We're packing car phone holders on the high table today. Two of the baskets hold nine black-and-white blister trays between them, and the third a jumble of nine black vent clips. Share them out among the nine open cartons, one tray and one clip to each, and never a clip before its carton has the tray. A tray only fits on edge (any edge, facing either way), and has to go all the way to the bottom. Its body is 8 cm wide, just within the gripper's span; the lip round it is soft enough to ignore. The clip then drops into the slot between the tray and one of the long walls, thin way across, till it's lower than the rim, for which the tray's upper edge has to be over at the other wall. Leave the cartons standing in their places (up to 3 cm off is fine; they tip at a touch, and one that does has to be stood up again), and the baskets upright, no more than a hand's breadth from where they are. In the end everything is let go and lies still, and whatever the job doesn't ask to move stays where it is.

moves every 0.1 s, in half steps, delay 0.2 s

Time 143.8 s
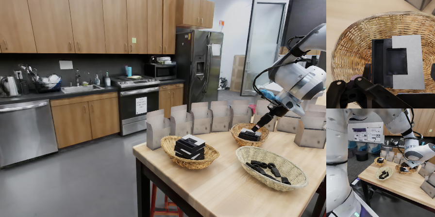C518 R609592445449583521560516579088e622474333

R499516498
R497512495
R494508489504502495500
R497508490504502495500
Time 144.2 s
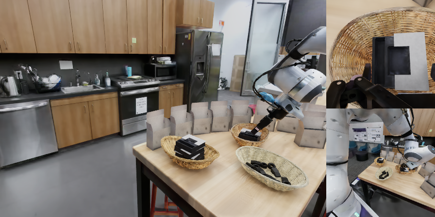C518 R608594444448583521559517579088e622475334

R502506490503502494500
R504504491503502494500
R505502493503502494500
R505502493503502494500
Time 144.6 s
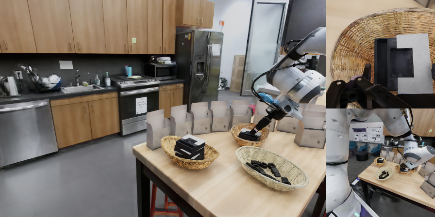C518 R608594444448583521560517579088e622475334

R504502491503500494500
R503502489
R502498490
R501496493
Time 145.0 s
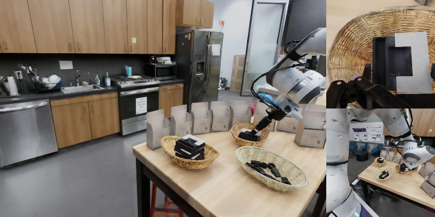C518 R608595444450584522560515578088e622475334

R500494496
R502496499
hold
hold
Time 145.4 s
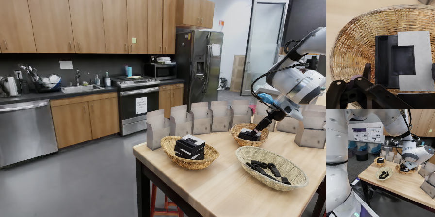C518 R608594443451584523560514579088e622474333

R503504501
R503504501
R503504501
R503504501
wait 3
R500508500
R500514500
R501516502
R501516502504500498500
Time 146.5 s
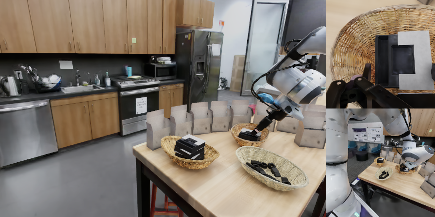C518 R608595443451584522560514579088e621474333

R502514504509502495500
R501510506514502492500
R497508506516502492500
R494504506516502492500
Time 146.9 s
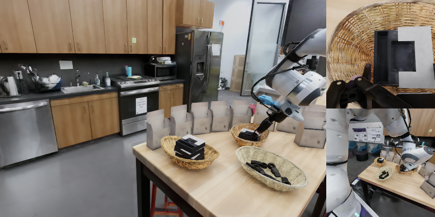C518 R609597443453585524560510580088e621474333

R492502502517504493500
R492496502514504497500
R492492498509504500500
R493488499505502502500
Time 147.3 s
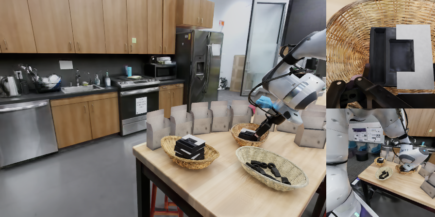C518 R609600444459586530560501580088e620474333

R493486499504504503500
R493486499505504504500
R493488499505504504500
R495490498
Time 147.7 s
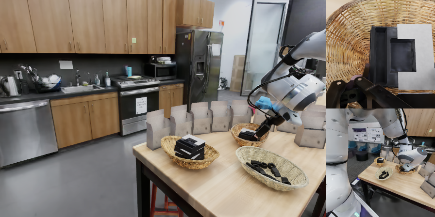C518 R609599444459586531560500580088e620474333

R496492497
R499496498
hold
hold
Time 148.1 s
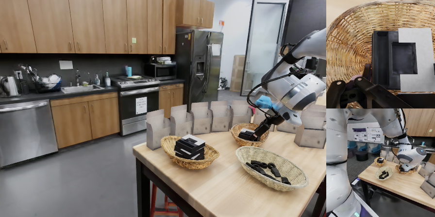C518 R608598443458585532561500579088e620474332

hold
hold
hold
hold
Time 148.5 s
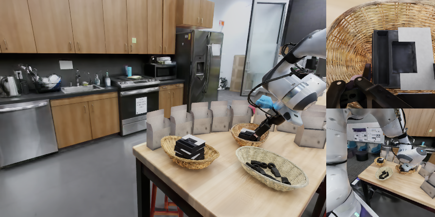C518 R609598443458585533561500579088e620473331

R501502502499500498474
R501502502499500498474
R501502502499500498477
R501502502499498498486
R500504500497498499490
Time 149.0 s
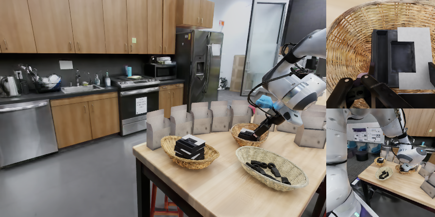C518 R609597443458585533561500579072e620473331

R500504500497498499490
R500504500497498499490
R500504500
R500504500
R500504500
R498504501
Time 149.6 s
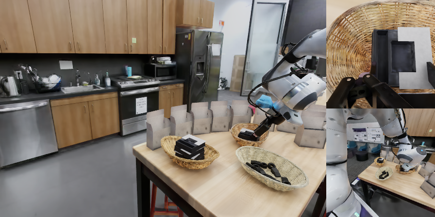C518 R609598443458585533560499580072e620473331

R498504501
R498504501
hold
hold
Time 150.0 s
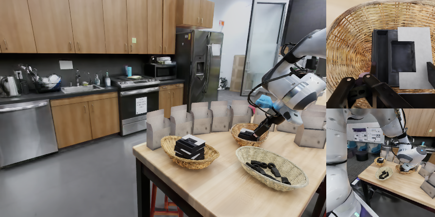C518 R609598443458585532560499580072e620473331

hold
hold
hold
hold
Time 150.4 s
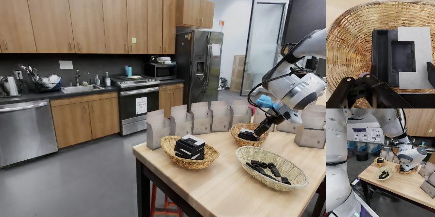C518 R608598444458585532561500580072e620473331

R500494500
R500488500
R500470500
R500454500
R504434503506498494490
R506416503511496492490
R510408506517490482490
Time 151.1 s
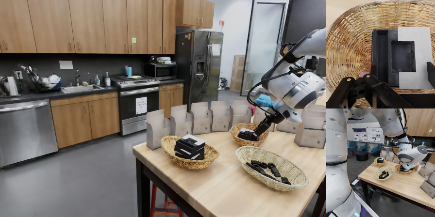C518 R609596444459586530560500580072e620473330

R514410509524484473490
R521424514529478462490
R525438514534474453490
R530448513534470445490
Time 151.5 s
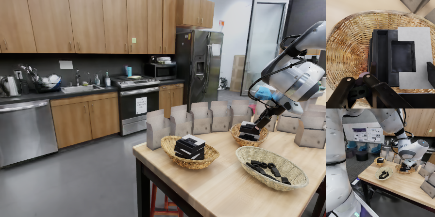C518 R611587447467588534552487584072e620471327

R532452513533466444490
R533450514532464442490
R534446516531462443490
R534440518529458444490
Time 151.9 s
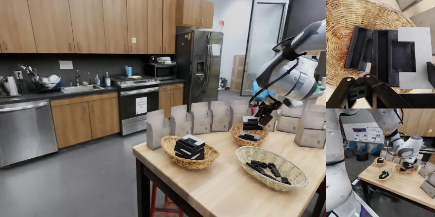C518 R616583452487590542529462588072e619470324

R533436519528456446490
R533432519526454447490
R531430520525454448490
R528430519522452448490
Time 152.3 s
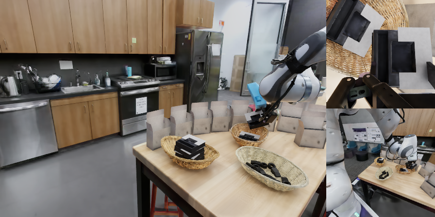C518 R622577457504586551494449586072e620470324

R526428523519452447490
R524426528516454446490
R521426534515454444490
R520428537514454445490
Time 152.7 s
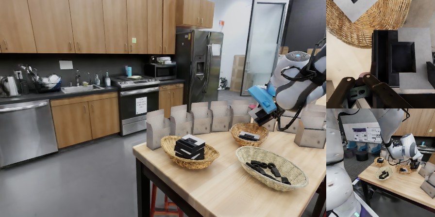C518 R629571460516579560458451576072e621470323

R519432540513454443490
R521442543511454444490
R520450546511452444490
R519460549510452447490
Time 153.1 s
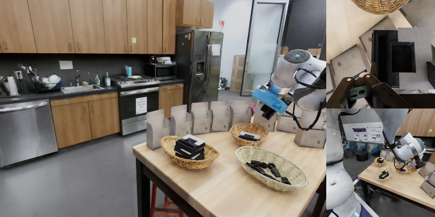C518 R636563465526568569426468559072e622470324

R517468550509450450490
R511474546507454458490
R507480542505458463490
R498484535502466474490
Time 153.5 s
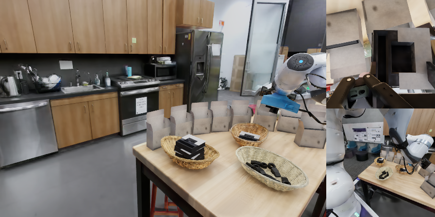C518 R641559470528558577410488542072e621471328

R492488527501472481490
R484492517498482492490
R480494509497486499490
R476494502497490504490
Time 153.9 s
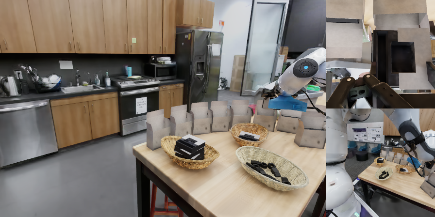C518 R644558474527552581405501531072e621474332

R476494497497492504490
R477492494498492505490
R477492494498492505490
R481492494498494505490
